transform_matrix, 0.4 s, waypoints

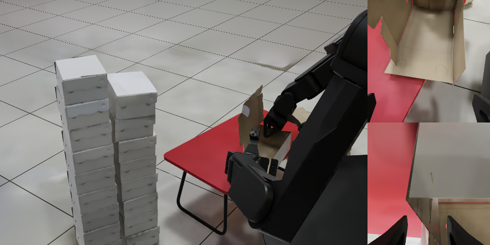R 431 -164 53, 37 10 -93, -24 97 1, 40. L 339 62 65, 28 -76 -59, -94 -35 1, 99. Camera -272 1057 871, 58 -65 -49, -75 -66 -1
right matrix: -0.898 -0.243 0.366 0.431 -0.221 0.970 0.101 -0.164 -0.379 0.010 -0.925 0.053; gripper: 0.040
left matrix: 0.217 -0.936 0.279 0.339 -0.547 -0.353 -0.759 0.062 0.809 0.012 -0.588 0.065; gripper: 0.099

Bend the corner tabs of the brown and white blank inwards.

right matrix: -0.906 -0.230 0.355 0.427 -0.211 0.973 0.093 -0.168 -0.367 0.009 -0.930 0.045; gripper: 0.025
left matrix: 0.216 -0.936 0.279 0.339 -0.547 -0.352 -0.760 0.061 0.809 0.012 -0.588 0.065; gripper: 0.100
